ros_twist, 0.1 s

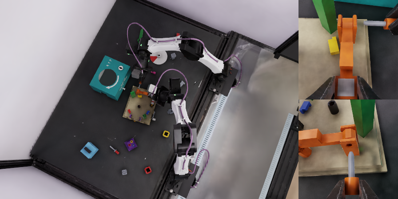R 403 -72 53, -20 74 -64, 98 13 -15, 12. L 316 -22 53, 75 11 -65, 15 -99 1, 19. Camera 192 275 1369, 9 -20 -98, -90 -43 0

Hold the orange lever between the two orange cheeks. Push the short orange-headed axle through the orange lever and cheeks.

right_twist: {linear: {x: -0.004, y: 0.000, z: -0.003}, angular: {x: 0.00, y: 0.00, z: 0.00}}
right_gripper: {position: 0.000}
left_twist: {linear: {x: 0.000, y: 0.000, z: 0.000}, angular: {x: 0.00, y: 0.00, z: 0.00}}
left_gripper: {position: 0.000}
